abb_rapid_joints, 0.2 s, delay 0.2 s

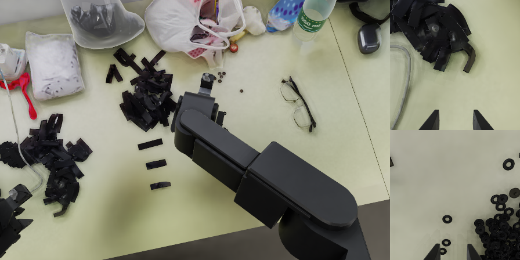R joints -64 9 77 -50 -85 -63 66, 566 -126 33, 1 -2 -100, -43 -90 1, 20. L joints 56 -55 -73 89 65 -27 -55, 448 257 96, 19 -32 -93, -87 -49 -1, 26. Camera 328 -66 926, 26 -6 -96, -21 -98 0
T_ROB_R: MoveAbsJ [-63.5,9.4,77.0,-50.1,-84.9,-63.0,66.0], vmax, fine, tool0;
T_ROB_R: g_MoveTo 20.3;
T_ROB_L: MoveAbsJ [56.3,-55.4,-73.1,88.5,65.1,-27.1,-54.9], vmax, fine, tool0;
T_ROB_L: g_MoveTo 25.8;

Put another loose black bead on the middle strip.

T_ROB_R: MoveAbsJ [-62.8,8.2,76.5,-48.9,-85.1,-62.8,65.9], vmax, fine, tool0;
T_ROB_R: g_MoveTo 20.9;
